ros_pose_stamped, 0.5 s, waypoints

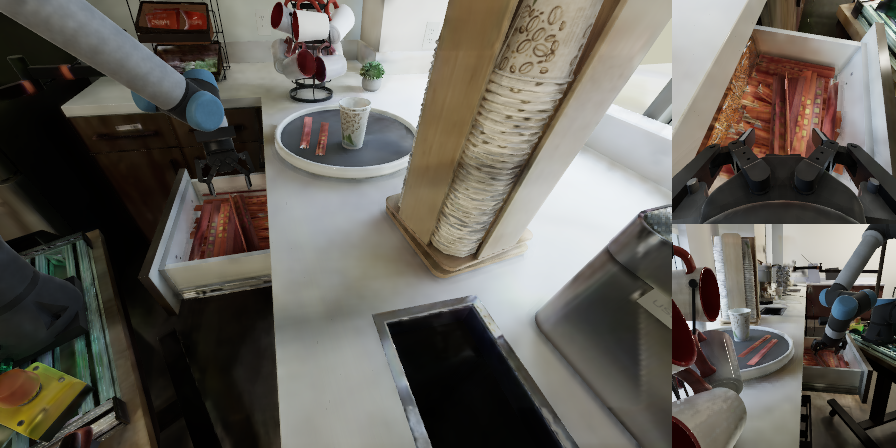R 439 127 -53, -13 -52 -85, -97 24 0, 85. Camera 271 -527 403, 47 56 -68, 78 -63 2
pose: {position: {x: 0.4391, y: 0.1269, z: -0.0526}, orientation: {x: 0.591, y: -0.758, z: 0.169, w: 0.219}}
gripper: {position: 0.0847}

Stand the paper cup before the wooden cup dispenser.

pose: {position: {x: 0.4557, y: 0.1062, z: 0.0848}, orientation: {x: 0.728, y: -0.653, z: 0.181, w: 0.102}}
gripper: {position: 0.0845}
